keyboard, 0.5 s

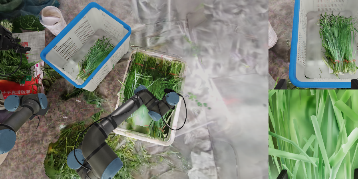R 213 1204 150, 0 100 0, 93 0 -37, 88. L -671 909 487, 28 87 40, 79 2 -61, 87. Camera 1537, 0 98 22, 100 0 0

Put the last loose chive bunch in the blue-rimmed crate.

R> f14 w1
